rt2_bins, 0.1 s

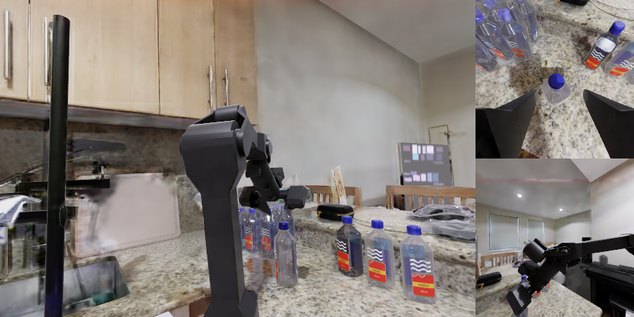R 320 217 215, 63 25 -74, 38 -93 1, 61. Camera -161 -269 344, 57 82 5, 82 -57 -4

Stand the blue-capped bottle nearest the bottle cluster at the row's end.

0 129 127 128 128 128 128 77
